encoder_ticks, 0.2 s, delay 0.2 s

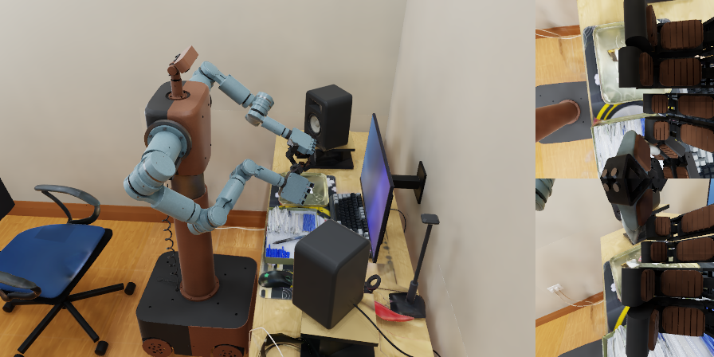R joints 135 -108 16 69 -12 -71 -49, 455 50 171, -33 90 -29, -59 4 80, 5, tips -68 -83 96, -69 -98 103, -44 -101 96, -14 -82 63, 5 -92 53. L joints -142 -93 -41 99 7 -91 136, 452 77 207, -40 -7 -92, 87 28 -40, 8, tips -71 86 96, -67 103 101, -44 111 100, -12 82 60, 8 92 54. Camera 495 -1561 1272, -9 82 -56, 99 10 0
3588,824,2235,2830,1913,1245,1494,5,-68,-83,96,-69,-98,103,-44,-101,96,-14,-82,63,5,-92,53,438,988,1578,3179,2132,1017,3595,8,-71,86,96,-67,103,101,-44,111,100,-12,82,60,8,92,54

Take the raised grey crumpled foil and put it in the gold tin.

3588,824,2235,2828,1913,1245,1494,4,-68,-83,96,-68,-98,103,-44,-101,96,-14,-82,63,5,-92,53,439,987,1579,3174,2134,1020,3594,6,-71,86,96,-67,102,100,-42,105,95,-12,82,60,8,92,54
